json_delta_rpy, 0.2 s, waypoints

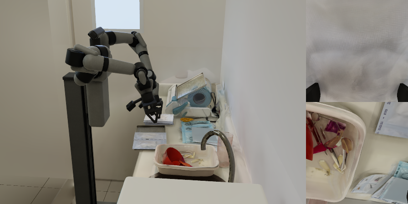R 335 -317 223, 25 7 -97, -25 97 1, 89. L 334 123 54, 26 -1 -97, 5 100 0, 65. Camera 463 -1760 829, -8 94 -34, 100 9 0

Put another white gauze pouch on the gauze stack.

{"right": {"position": {"x": -0.1, "y": 0.3, "z": 0.0}}, "left": {"position": {"x": -0.9, "y": 0.1, "z": -5.3}, "rotation": {"roll": -0.2, "pitch": 0.2, "yaw": -0.4}, "grip": 0.67}}
